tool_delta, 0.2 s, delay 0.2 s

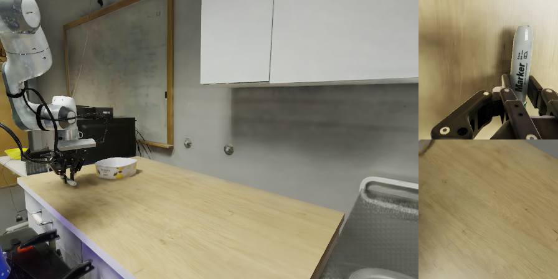R -590 333 949, 0 100 -1, -63 -1 -78, 21. Camera 361, 0 15 99, 100 -3 0

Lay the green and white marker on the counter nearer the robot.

R499497513501498499479
